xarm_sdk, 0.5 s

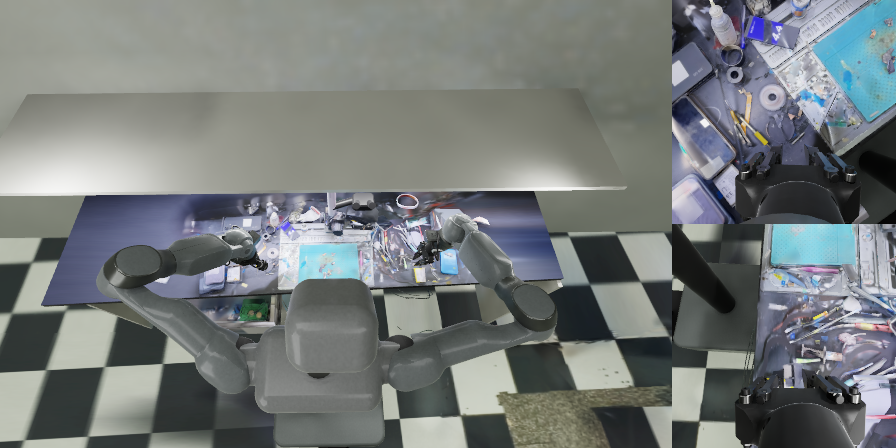R 409 -370 84, -2 27 -96, 100 8 0, 27. L 400 252 86, 13 -9 -99, -58 -81 0, 33. Camera -81 -47 1355, 47 0 -88, -1 -100 -1
right.set_servo_cartesian([409.0, -370.1, 84.0, -179.8, -15.9, 94.4])
right.set_gripper_position(253)
left.set_servo_cartesian([400.2, 251.8, 86.0, -179.8, -9.3, -35.8])
left.set_gripper_position(312)

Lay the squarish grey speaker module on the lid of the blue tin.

right.set_servo_cartesian([406.6, -471.2, 75.5, -180.1, -15.9, 82.7])
right.set_gripper_position(157)
left.set_servo_cartesian([393.7, 109.0, 78.9, -180.0, -9.4, -35.4])
left.set_gripper_position(314)
